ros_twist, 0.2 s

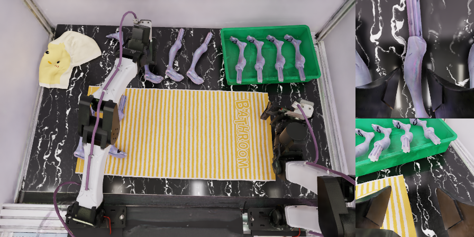R 377 -336 87, 94 -27 -21, -28 -96 -3, 86. L 614 172 19, 67 -3 -74, -4 -100 0, 51. Camera 63 40 911, 31 0 -95, 1 -100 1

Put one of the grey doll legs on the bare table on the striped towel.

right_twist: {linear: {x: 0.000, y: 0.000, z: 0.000}, angular: {x: 0.00, y: 0.00, z: 0.00}}
right_gripper: {position: 0.086}
left_twist: {linear: {x: 0.003, y: 0.001, z: -0.003}, angular: {x: 0.00, y: 0.00, z: 0.00}}
left_gripper: {position: 0.052}
